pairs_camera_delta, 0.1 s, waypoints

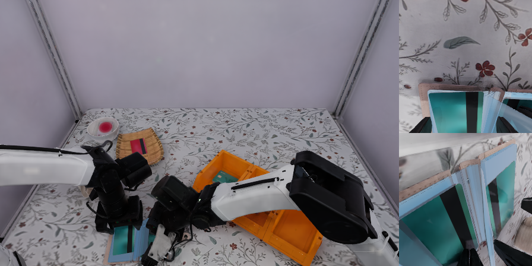R -134 265 690, -66 47 58, -72 -61 -33, 0. L -200 255 677, 3 77 64, 99 -12 9, 63. Camera 668, -2 -76 -65

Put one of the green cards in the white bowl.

R: position x=+7 y=+9 z=+6 rotation rx=-0.2 ry=+2.1 rz=-1.4 | L: position x=-5 y=+2 z=+1 rotation rx=-0.9 ry=-2.7 rz=+0.5 grip=-1
